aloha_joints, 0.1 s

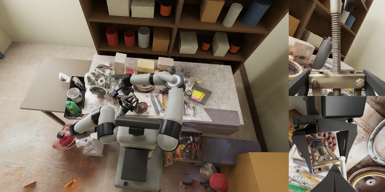R joints -98 6 -88 -97 23 38 -67, 334 111 207, -7 -9 -99, 78 62 -11, 0. L joints 4 60 -58 -112 54 -57 -21, 343 62 136, 69 -63 36, -72 -54 44, 64. Camera -199 -32 1178, 48 2 -88, 7 -100 2
[0.062, 1.049, -1.005, -1.960, 0.947, -1.000, -0.368, 0.71, -1.714, 0.101, -1.531, -1.700, 0.398, 0.662, -1.172, 0.00]

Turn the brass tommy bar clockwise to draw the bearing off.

[0.060, 1.052, -1.007, -1.961, 0.945, -0.997, -0.366, 0.25, -1.654, 0.012, -1.524, -1.542, 0.343, 0.606, -1.205, 0.00]
